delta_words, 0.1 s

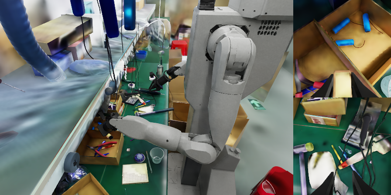R 29 690 1114, -75 66 0, 0 -1 100, 26. L -253 738 736, -47 76 44, 68 -1 74, 24. Camera 840, 0 56 83, 100 0 0

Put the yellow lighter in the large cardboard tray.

R right 0 open 1 L left 24 down 2 near 30 ccw 3 close 13
